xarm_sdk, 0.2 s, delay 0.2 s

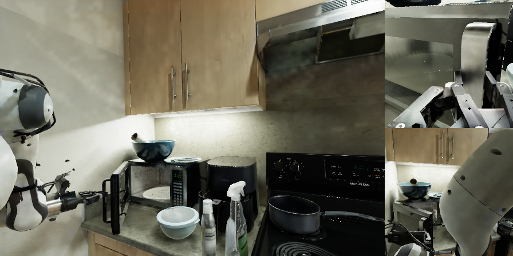R 637 410 189, 92 -38 -3, -38 -92 0, 32. Camera 2 -309 472, 92 39 1, 39 -92 -2
arm.set_servo_cartesian([636.9, 410.1, 188.8, 174.8, -88.4, -17.3])
arm.set_gripper_position(309)

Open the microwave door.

arm.set_servo_cartesian([626.5, 444.8, 190.5, 195.2, -89.7, -36.4])
arm.set_gripper_position(5)
